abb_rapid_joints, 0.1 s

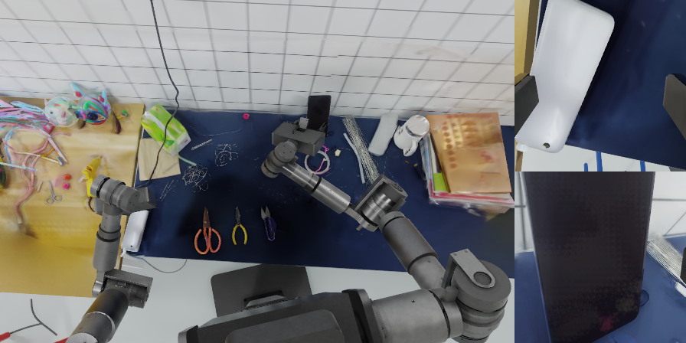R joints 145 -93 -139 -64 -24 101 59, 619 -288 87, 58 -65 -49, -58 -75 31, 79. L joints -114 -90 118 -113 -16 133 -37, 439 336 102, 0 0 -100, -1 -100 0, 61. Camera 121 20 1287, 29 -7 -95, -22 -98 0
T_ROB_R: MoveAbsJ [144.9,-93.0,-139.0,-63.8,-24.0,100.7,58.6], vmax, fine, tool0;
T_ROB_R: g_MoveTo 79.3;
T_ROB_L: MoveAbsJ [-114.3,-89.8,118.2,-112.8,-16.0,133.3,-36.9], vmax, fine, tool0;
T_ROB_L: g_MoveTo 60.8;

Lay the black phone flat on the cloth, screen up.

T_ROB_R: MoveAbsJ [145.0,-92.6,-138.9,-62.9,-23.7,99.6,58.9], vmax, fine, tool0;
T_ROB_R: g_MoveTo 80.0;
T_ROB_L: g_MoveTo 59.9;
